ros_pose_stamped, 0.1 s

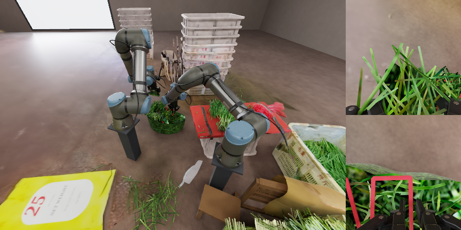R 533 189 -194, 0 -1 -100, -5 -100 1, 20. L 598 435 -62, 21 -1 -98, -2 -100 0, 71. Camera -533 -241 745, 70 29 -65, 38 -92 0
right_pose: {position: {x: 0.5334, y: 0.1889, z: -0.1943}, orientation: {x: 1.000, y: -0.024, z: 0.002, w: 0.003}}
right_gripper: {position: 0.0202}
left_pose: {position: {x: 0.5985, y: 0.4349, z: -0.0615}, orientation: {x: 0.995, y: -0.011, z: 0.103, w: 0.002}}
left_gripper: {position: 0.0713}

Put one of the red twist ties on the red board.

right_pose: {position: {x: 0.5340, y: 0.1879, z: -0.1954}, orientation: {x: 1.000, y: -0.027, z: 0.001, w: 0.000}}
right_gripper: {position: 0.0200}
left_pose: {position: {x: 0.5984, y: 0.4348, z: -0.0615}, orientation: {x: 0.995, y: -0.011, z: 0.104, w: 0.002}}
left_gripper: {position: 0.0566}
